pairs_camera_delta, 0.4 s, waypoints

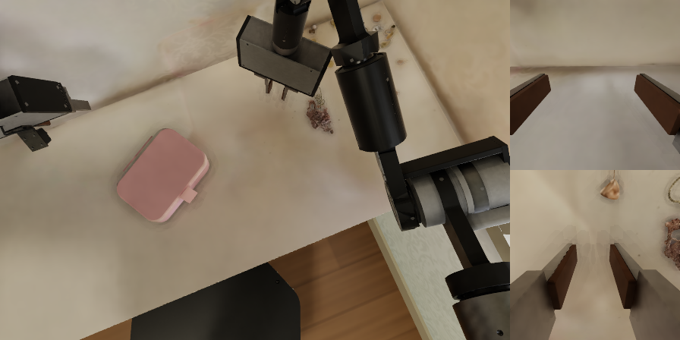R 44 -158 625, -1 18 98, 91 41 -7, 27. L -328 -96 534, 8 -17 98, -95 30 13, 73. Camera 620, -3 -18 -98

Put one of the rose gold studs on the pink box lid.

R: position x=+28 y=-24 z=+5 rotation rx=-0.3 ry=-0.6 rz=-13.4 grip=+1 | L: position x=+0 y=+0 z=+0 grip=+1
